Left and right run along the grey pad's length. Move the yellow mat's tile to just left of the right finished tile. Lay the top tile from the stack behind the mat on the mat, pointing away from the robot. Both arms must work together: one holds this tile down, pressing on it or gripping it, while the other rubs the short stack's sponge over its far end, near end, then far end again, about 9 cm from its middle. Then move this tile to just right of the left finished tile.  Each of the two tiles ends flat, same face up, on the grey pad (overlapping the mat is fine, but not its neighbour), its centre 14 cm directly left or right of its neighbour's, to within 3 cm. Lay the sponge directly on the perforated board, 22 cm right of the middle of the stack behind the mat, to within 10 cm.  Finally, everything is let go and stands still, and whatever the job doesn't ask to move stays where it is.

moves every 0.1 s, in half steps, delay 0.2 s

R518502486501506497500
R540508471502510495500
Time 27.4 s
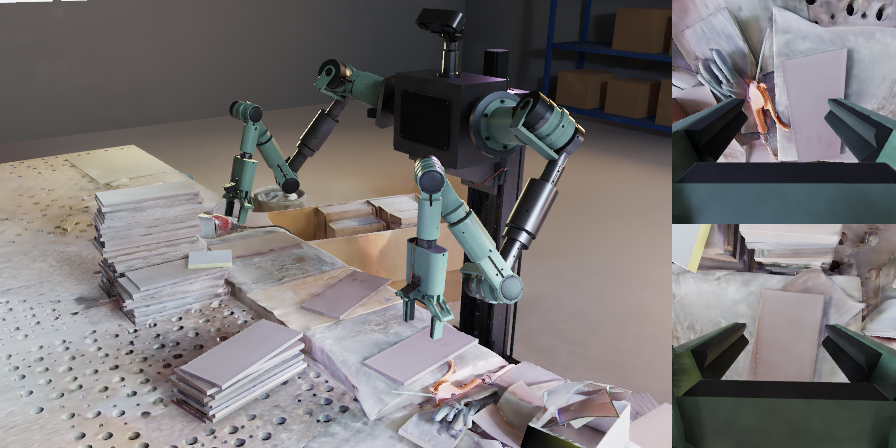C520 R424691776480596481444504583075e465674825 L549688593499600501444499583076e594665604

R568510446500518491500
R588512428501526488500
R598512416501526488500e538508413
R600512416501526488500e544504417
R601512417501524487500
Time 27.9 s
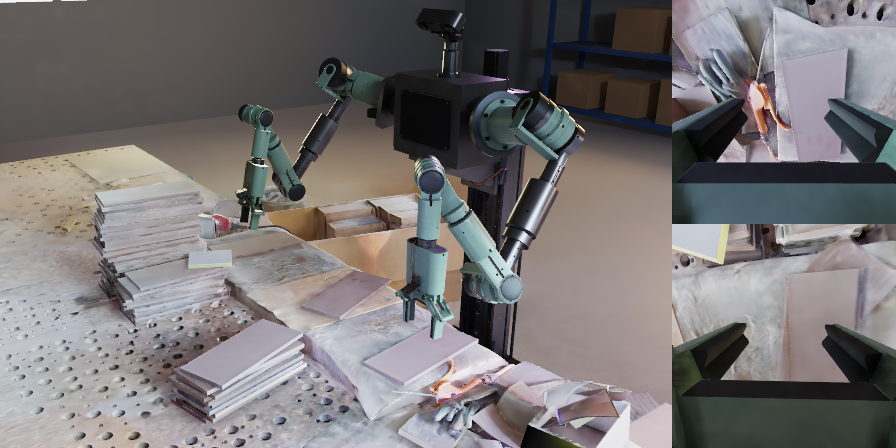C520 R442692761484598486463508592075e472675809 L549688593499600501444499583076e594665604

R604512414501526487500
R604512414501528487500
R605510416501526487500
R603510417503526488500
R607510415501526488500e570486440
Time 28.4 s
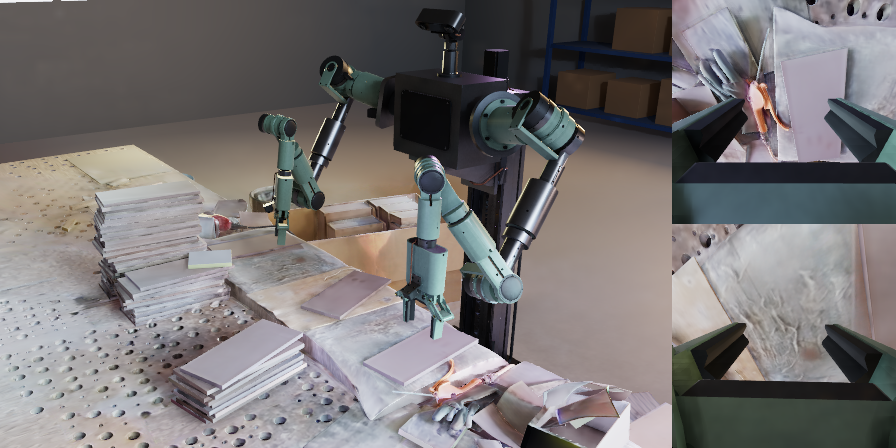C520 R467695739493599490490510599075e489675788 L549688593499600501444499583076e594665604

R603510417501526487500e564484452
R603512417502526486500
R601512417501528488500
R604510418501526488500e522480466
R606508418501526487500e481480467
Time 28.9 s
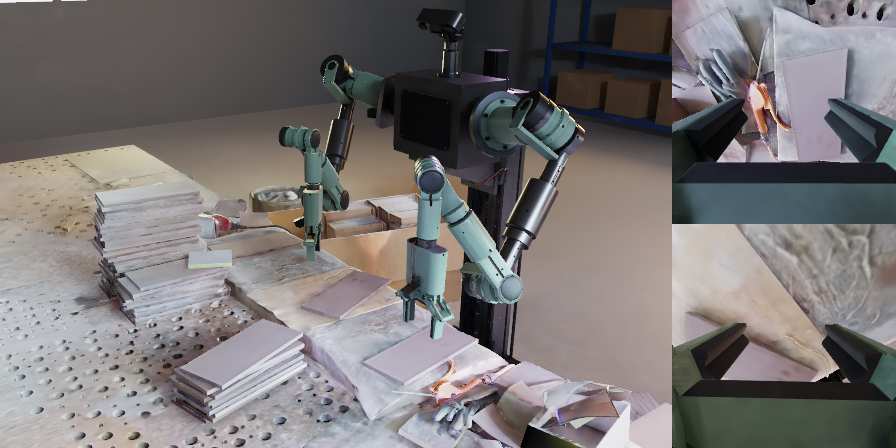C520 R490698718501600492516508598075e505670774 L549688593499600501444499583076e594665604

R599508418501526487500
R598508416501526488500
R600512420501524488500e462464455
R581530435500518491500
R561548451499514494500
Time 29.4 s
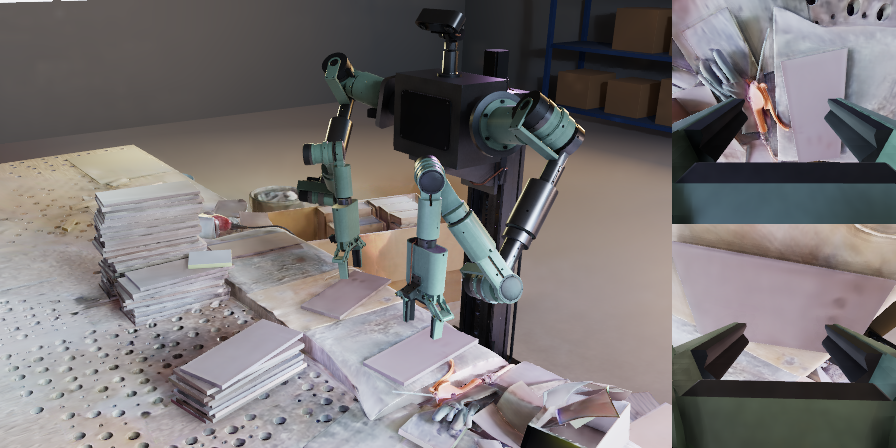C520 R520701693511599491547503588075e503664764 L549688593499600501444499583076e594665604

R543554470500510496500
R529552482500506496500e495502502
R516528493
R509508500
R506502504
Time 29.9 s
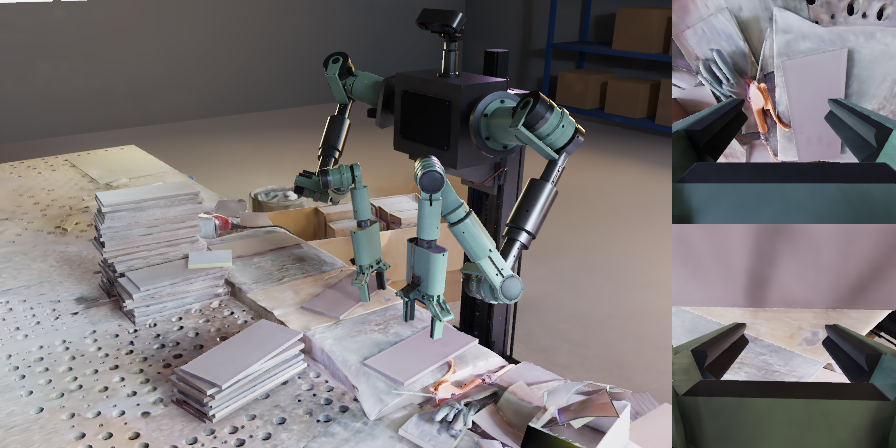C520 R529712685515598490554501584075e501661761 L549688593499600501444499583076e594665604

R506502504
R506502504
R505502502
R503502501
hold
R501504502
R500504500
R500504500
R500504500e472492495
R500506500e467490495
R498506501
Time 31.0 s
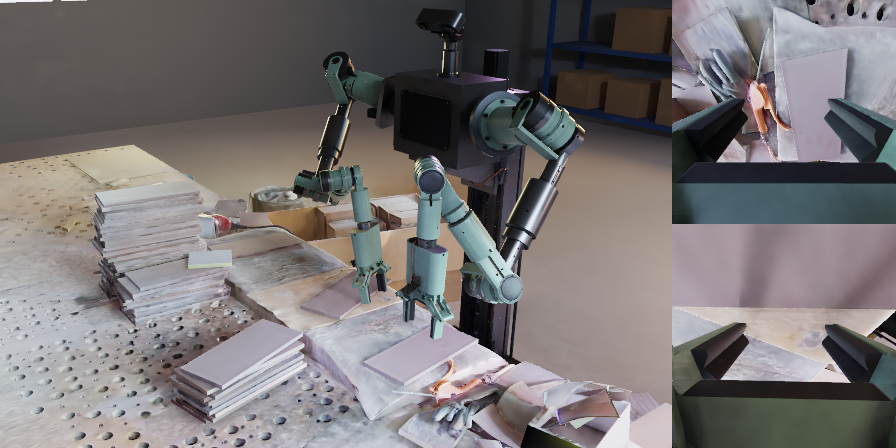C520 R530713685515598490554500584075e500661761 L549688593499600501444499583076e594665604

R500504500
hold
R500502500e480492494
R500504500e475490494
R497504499
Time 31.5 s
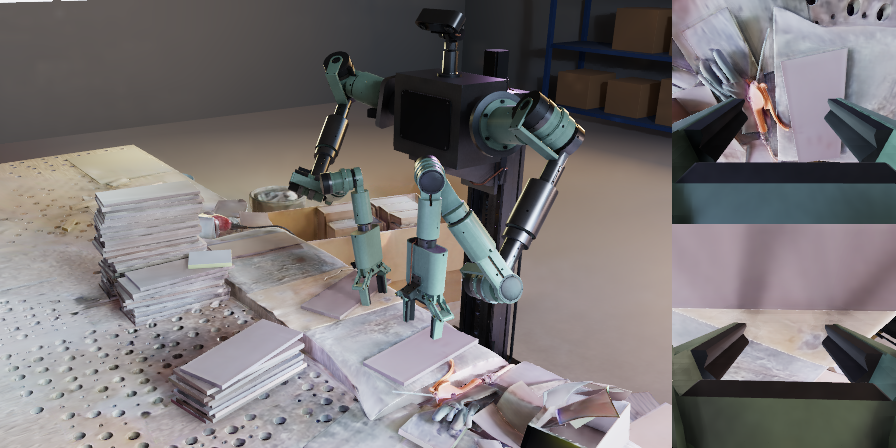C520 R530714685515598490554500584075e496661761 L549688593499600501444499583076e594665604

R499506498
R500506500
R501506502
R501506502e480492496
Re478490495
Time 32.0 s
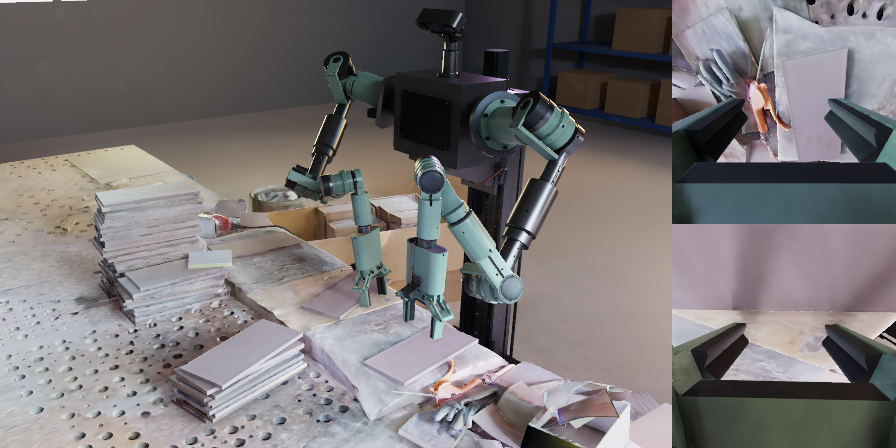C520 R530715685515598490554501584075e493660760 L549688593499600501444499583076e594665604

R499504498
R500506500
R501506502
R500506500
R500506500
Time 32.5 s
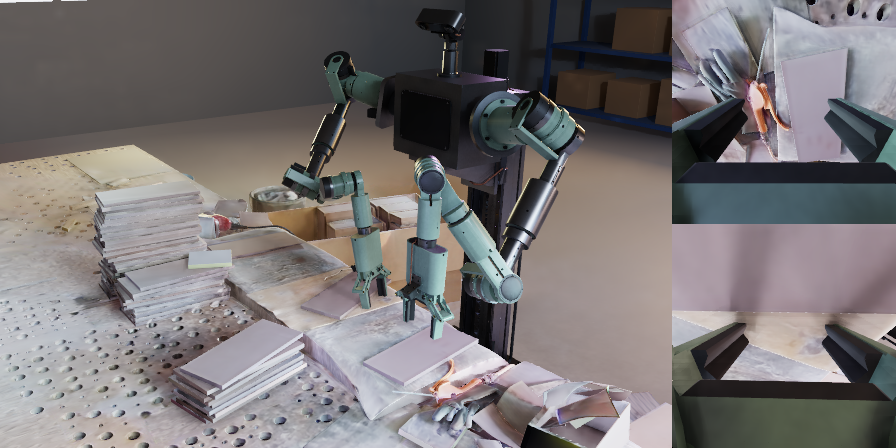C520 R530716685515598490554501584075e491659760 L549688593499600501444499583076e594665604

R500500500
R500500500
hold
R498500501
R498498501
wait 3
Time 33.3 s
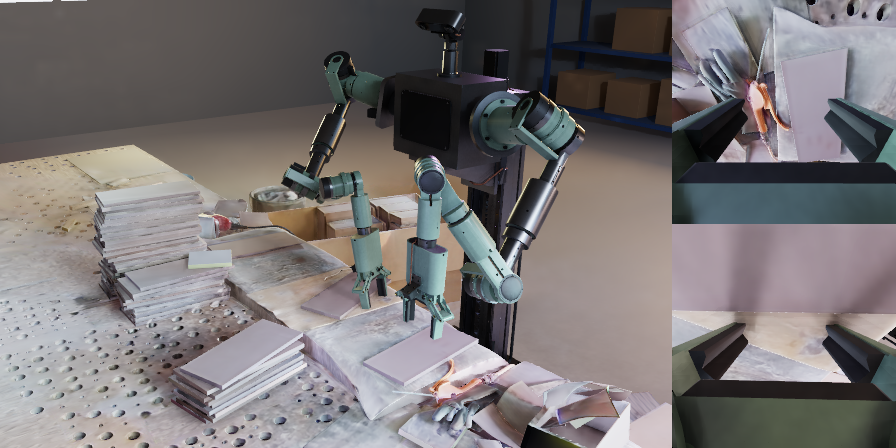C520 R530716684515598490554501584076e491660761 L549688593499600501444499583076e594665604

R490498507
R478496514500502500500
R461498515500512500500
R448500517500522500500 Le518490477
R435502522500528500500 Le522488470
R427502528500530500500
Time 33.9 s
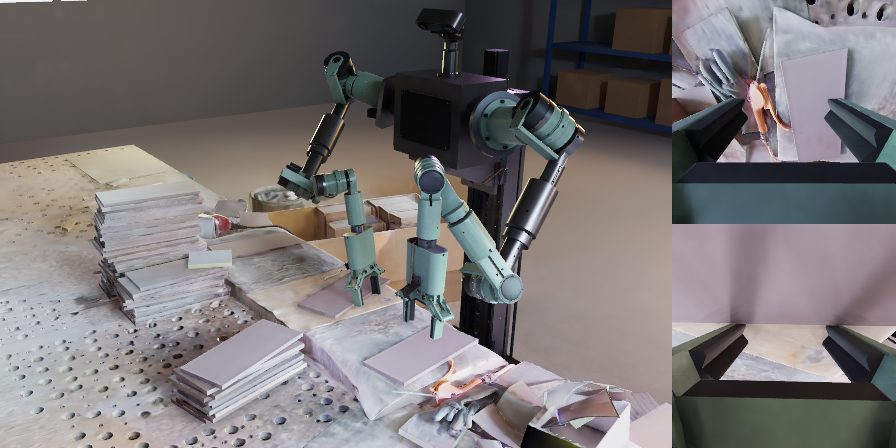C520 R522715687514598488561501579076e486661765 L549687594498600501444498583076e594665603

R424502536503532501500
R425502542502532499500
R432500548500524500500 Le525484467
R434502558501518502500 Le528482464
R441502564500508500500
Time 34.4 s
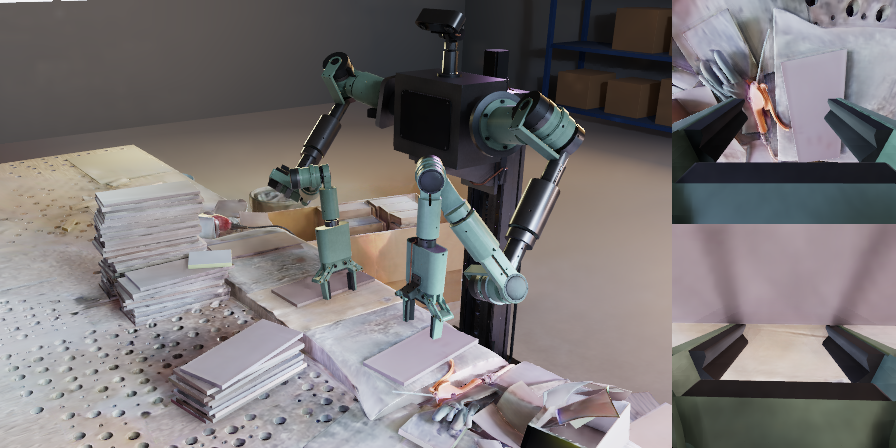C520 R503715697510598485581500559076e478667776 L549687594498600501444498583076e596663600

R447502568500498500500e488526562
R445502568500496500500e493524562 L485502507490514502500
R448502569 L470504511483528506500e517478468
R444502567 L455504516475540507491e512476468
R442502566500502500500 L446504517468548508491
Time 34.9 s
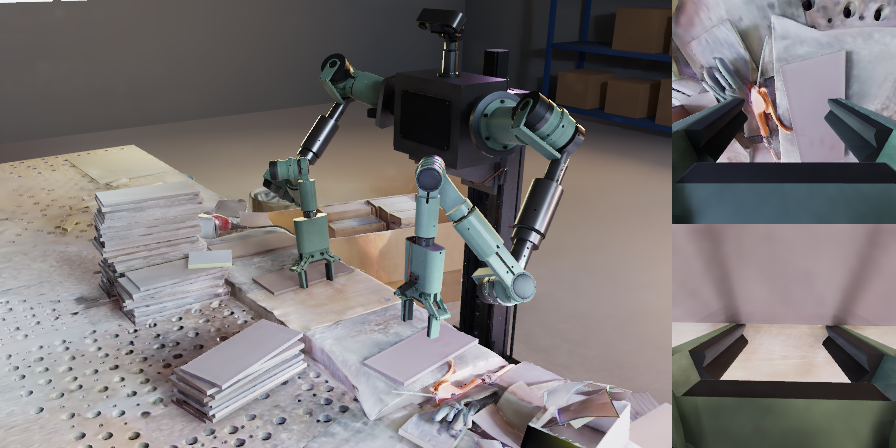C520 R488715715510598485582501558076e472672792 L545688595496600494453503588076e599661596

R441504564500508500500 L442504522467550508488
R443504563502510499500e489508560 L442506526467550508495
R448502556502510499500e495508553 L439506530469550509492
R457504550500512500500 L438506532468550508494
R468502541500506500500 L439508534468550508491
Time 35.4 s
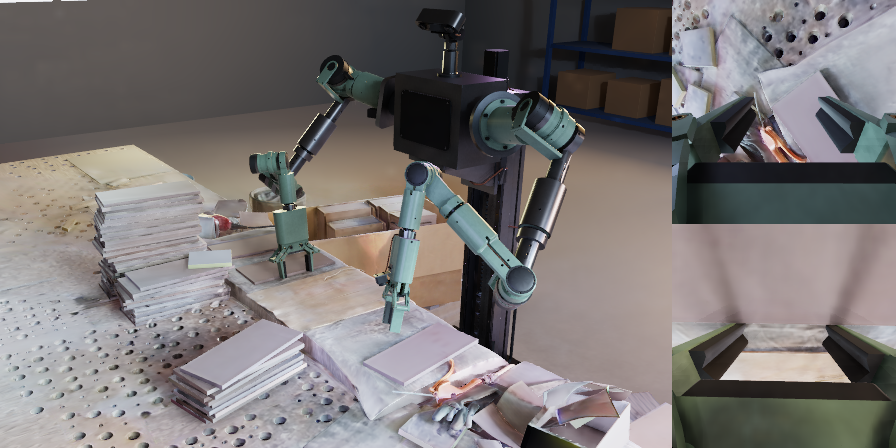C520 R473716731509598484585500553076e467674808 L529688600479593469497531595060e598657593

R475500533500504500500 L436512538468550508495e497496499
R492488510 L436512542468550508491e499500503
R507474490 L437512546468550508495
R508444490 L438516548470550507492
R503418497 L439518549470550507495
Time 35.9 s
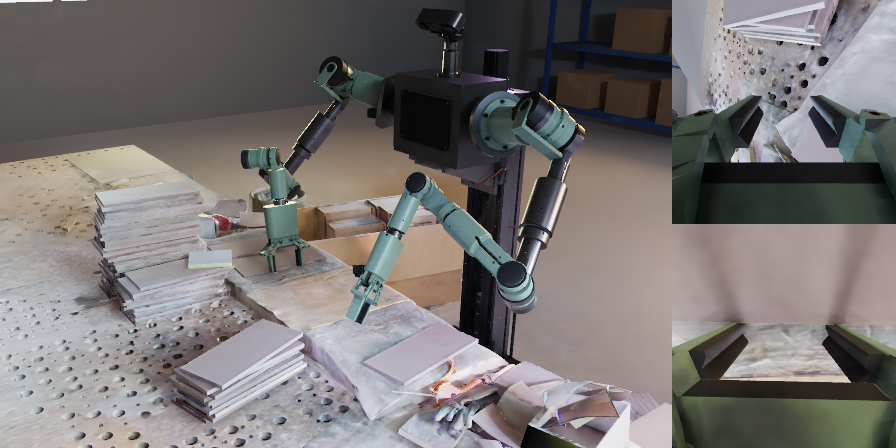C520 R468714737508598484587500549076e464673812 L510688610452577458535561572046e595655592

R500412500 L439520556470550507491e504494494
R499414498e487474436 L441524559470550507495e505496496
R499434498e492480447 L454524549476540506494
R501454497 L469524538481530502500
R501478497 L489522520492516497500
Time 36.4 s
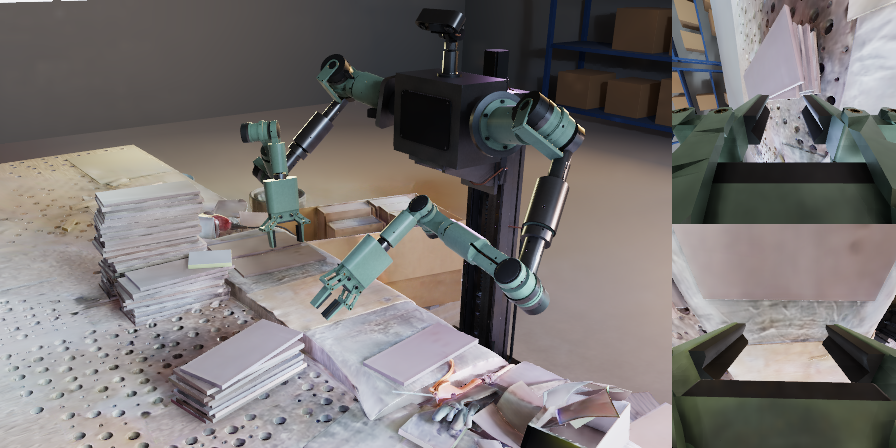C520 R468694737508598484587500549076e460669801 L493689623429561464551579533035e595653591

R500494500 L506518504
L511518500
L511520500
L511520500
L512518501
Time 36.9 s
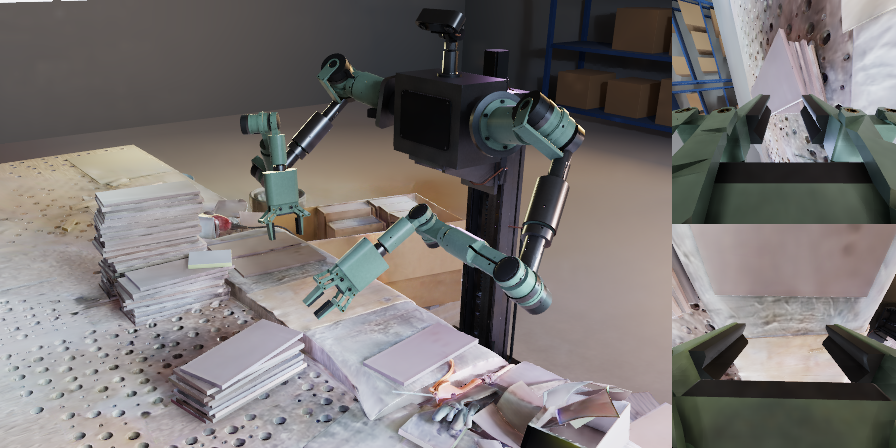C520 R468690736508598484587501549076e459667797 L489690626425557467553582522033e594652590

L506512499
L503508501
L503504501
hold
hold
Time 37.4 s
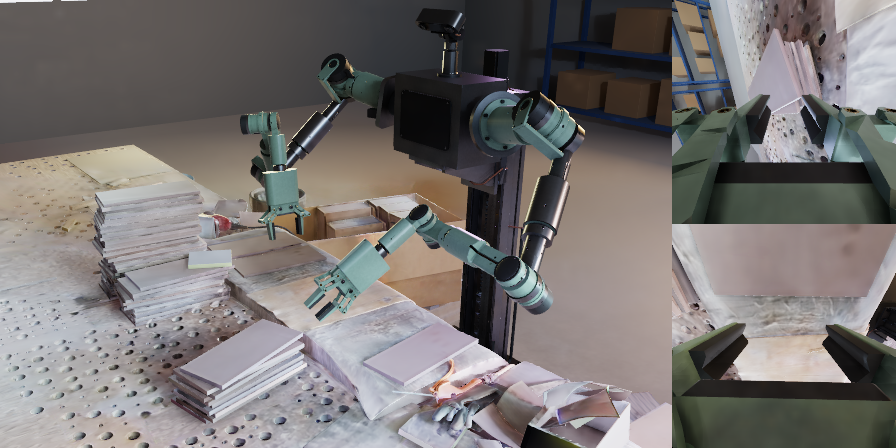C520 R468690737508598484587501549076e459667797 L490692626426559468554581523033e595653591

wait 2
L491518495496494511500
L483538492491488519500
L478550490487486521500
L474552490486486524500
L474534490489492516500
L474518490494496507500
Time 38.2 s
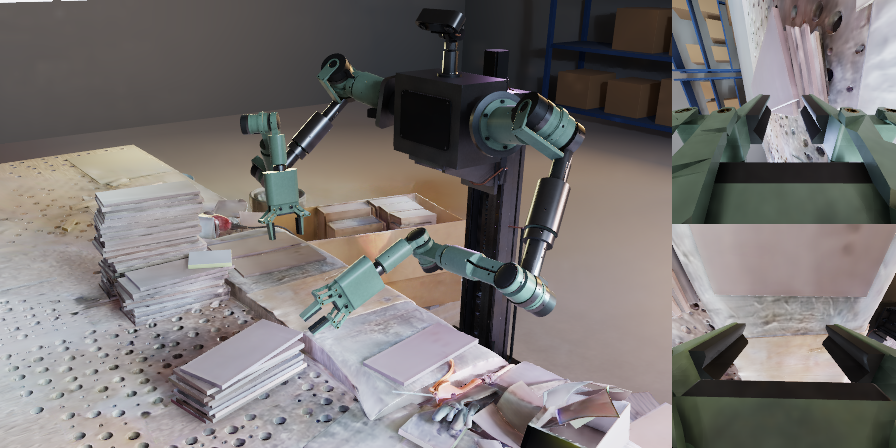C520 R468690736508598484587501549076e459667797 L486700623422545457540589521033e596658596

L473508488
L476504486
L490490493496500511491
L503480501493500519491
R480500494498500510490 L505472502495500518488
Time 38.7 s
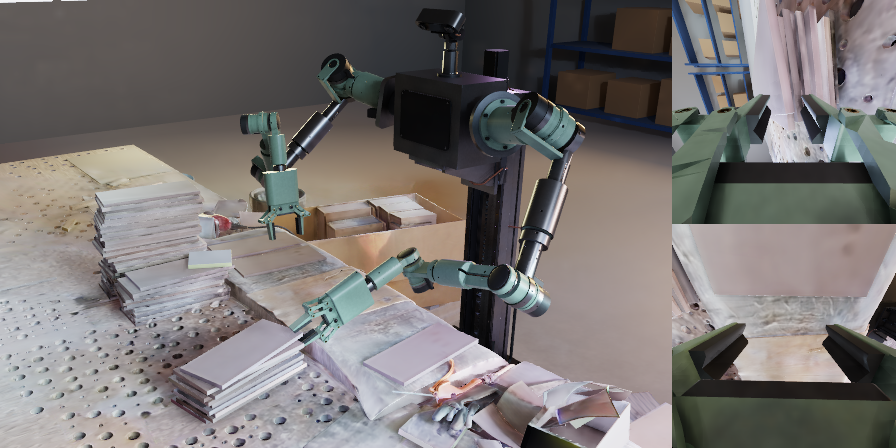C520 R468690736508598484587501549076e459666798 L480703621420538453533593519031e594661600

R457498487495500518489 L504466500497500517495
R437496482490500526481e467486524 L501462497498500516492
R423494480488500532489 L498464496499498513500
R416496479487500534484 L499466498500498511494
R418496478487500534490 L499466498500500511500
